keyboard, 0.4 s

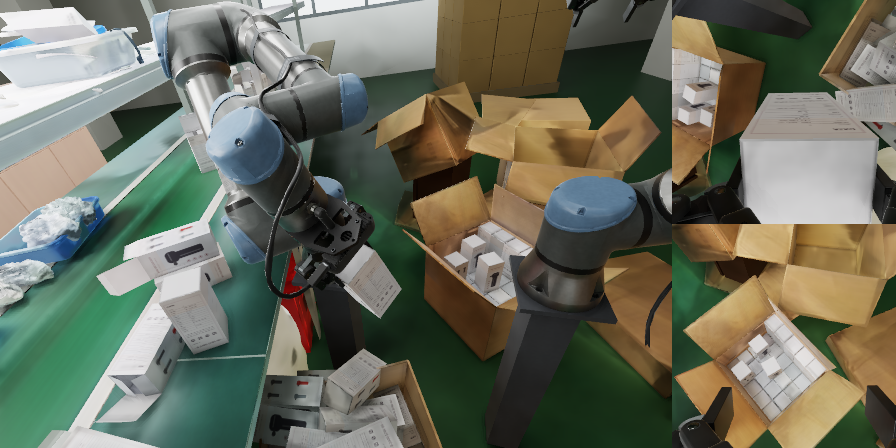R 555 138 825, 13 86 49, 96 1 -27, 88. L -21 394 415, 32 91 28, -68 42 -60, 74. Camera 1314, -8 59 81, 99 13 0

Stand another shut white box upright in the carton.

L> d19 w13 q2
